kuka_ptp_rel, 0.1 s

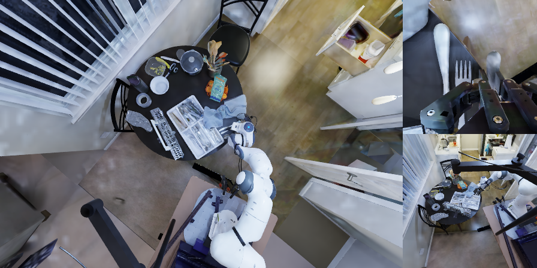R joints -1 94 16 -62 -33 152 -115, 622 127 17, 0 0 -100, -61 -79 0, 16. Camera 390 368 1441, 5 2 -100, 44 -90 0

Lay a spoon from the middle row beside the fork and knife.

PTP_REL {A1 -0.11, A2 0.26, A3 0.17, A4 0.33, A5 0.11, A6 -0.13, A7 -0.25}
GRIP(3.2)
